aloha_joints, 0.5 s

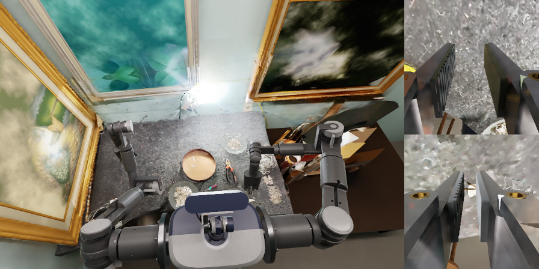R joints -10 66 -13 -101 88 81 88, 283 -257 55, -19 -6 -98, -17 -98 10, 10. L joints -130 -103 89 -103 18 145 -34, 463 425 180, -3 1 -100, 66 -75 -3, 25. Camera -100 41 1290, 55 -3 -84, -7 -100 -1
[-2.264, -1.790, 1.559, -1.805, 0.316, 2.524, -0.599, 0.33, -0.172, 1.157, -0.223, -1.756, 1.537, 1.422, 1.536, 0.13]

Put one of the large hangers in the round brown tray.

[-2.253, -1.795, 1.596, -1.807, 0.297, 2.518, -0.610, 0.32, -0.169, 1.154, -0.228, -1.761, 1.540, 1.419, 1.536, 0.07]
